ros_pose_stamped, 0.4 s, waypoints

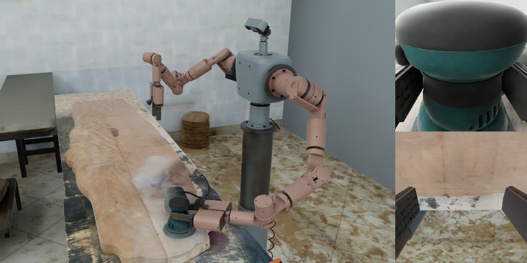R 434 -414 202, 4 0 -100, 1 -100 0, 82. L 581 471 116, 75 -66 -10, -66 -75 0, 65. Camera 949 1673 886, -32 -88 -34, -94 34 0
right_pose: {position: {x: 0.4335, y: -0.4139, z: 0.2022}, orientation: {x: -1.000, y: -0.003, z: -0.020, w: 0.002}}
right_gripper: {position: 0.0817}
left_pose: {position: {x: 0.5813, y: 0.4711, z: 0.1157}, orientation: {x: 0.693, y: -0.263, z: 0.628, w: 0.236}}
left_gripper: {position: 0.0645}

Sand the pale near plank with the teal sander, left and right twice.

left_pose: {position: {x: 0.5774, y: 0.4459, z: 0.1157}, orientation: {x: 0.693, y: -0.265, z: 0.627, w: 0.237}}
left_gripper: {position: 0.0242}
